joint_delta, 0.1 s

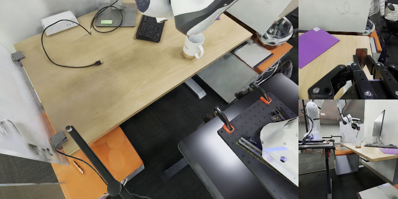R joints 8 24 6 -121 -68 106 -38, 550 -78 262, 9 -88 -46, -99 -10 0, 22. Camera 163 445 676, 37 -26 -89, -56 -83 1

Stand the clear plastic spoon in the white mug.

R483492476475459520513478
